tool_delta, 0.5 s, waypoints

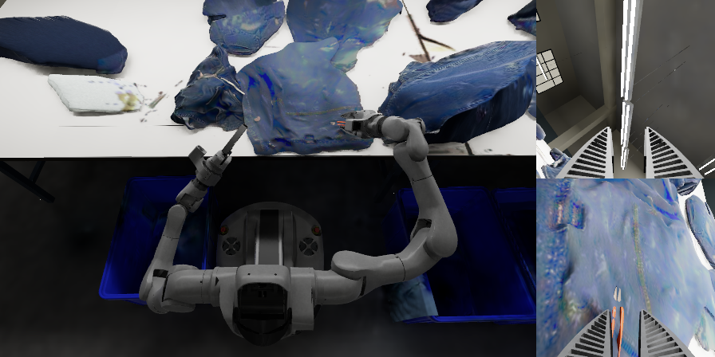R 282 928 811, -35 65 68, 3 -71 70, 33. L -110 803 677, 64 -57 52, -4 -70 -72, 39. Camera 990, -2 86 51, 100 3 0

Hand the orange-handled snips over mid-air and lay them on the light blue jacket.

R484515428491475523501 L500500500500500500501
